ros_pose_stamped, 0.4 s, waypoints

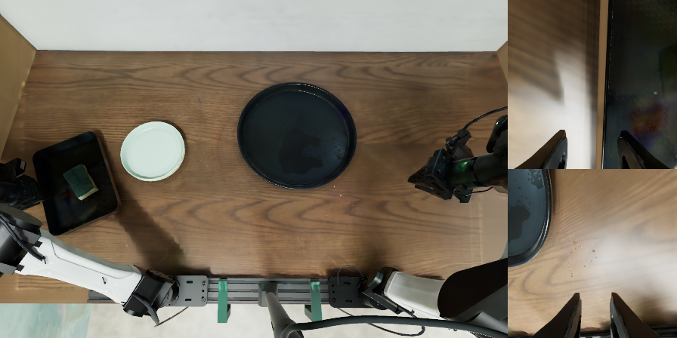R 243 -331 182, 13 30 -94, -50 -80 -33, 19. L 231 620 38, 13 -12 -98, 43 -88 17, 33. Camera 63 36 787, 32 0 -95, 1 -100 0
right_pose: {position: {x: 0.2427, y: -0.3309, z: 0.1816}, orientation: {x: -0.949, y: 0.267, z: -0.022, w: 0.166}}
right_gripper: {position: 0.0193}
left_pose: {position: {x: 0.2313, y: 0.6199, z: 0.0381}, orientation: {x: 0.969, y: 0.228, z: 0.051, w: 0.075}}
left_gripper: {position: 0.0325}

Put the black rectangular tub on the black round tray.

right_pose: {position: {x: 0.2426, y: -0.3309, z: 0.1815}, orientation: {x: -0.949, y: 0.267, z: -0.023, w: 0.166}}
right_gripper: {position: 0.0202}
left_pose: {position: {x: 0.2331, y: 0.6156, z: 0.0290}, orientation: {x: 0.969, y: 0.229, z: 0.046, w: 0.078}}
left_gripper: {position: 0.0000}
